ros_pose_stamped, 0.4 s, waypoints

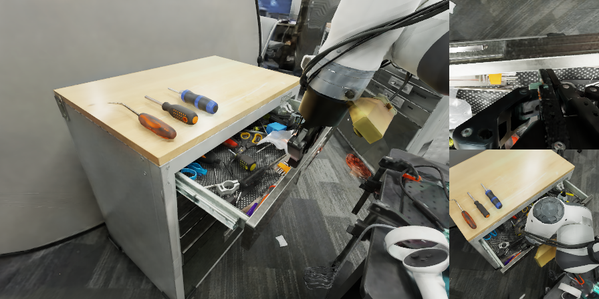R 394 215 -30, 14 -2 -99, 4 100 -1, 0. Camera 293 609 253, 48 -66 -58, -77 -63 7
pose: {position: {x: 0.3937, y: 0.2152, z: -0.0295}, orientation: {x: 0.022, y: 0.997, z: -0.007, w: 0.070}}
gripper: {position: 0.0001}

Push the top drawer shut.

pose: {position: {x: 0.3407, y: 0.2153, z: -0.0402}, orientation: {x: -0.009, y: 0.993, z: 0.003, w: 0.120}}
